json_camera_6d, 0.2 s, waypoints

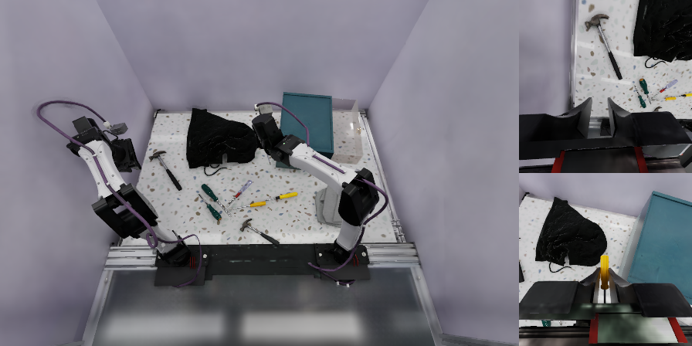R 11 -145 929, -19 -49 85, 97 -21 10, 17. L -468 -21 887, 2 8 100, 97 -23 0, 30. Camera 964, 0 -49 -87
{"right": {"position": [0.011, -0.145, 0.929], "rotation": [-0.129, -0.844, -0.521, 0.973, -0.208, 0.096], "gripper": 0.017}, "left": {"position": [-0.468, -0.021, 0.887], "rotation": [-0.227, -0.970, 0.081, 0.974, -0.228, 0.004], "gripper": 0.030}}

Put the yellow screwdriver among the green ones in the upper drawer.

{"right": {"position": [0.056, -0.155, 0.936], "rotation": [-0.185, -0.856, -0.482, 0.973, -0.229, 0.034], "gripper": 0.000}, "left": {"position": [-0.468, -0.022, 0.887], "rotation": [-0.227, -0.970, 0.081, 0.974, -0.228, 0.004], "gripper": 0.030}}
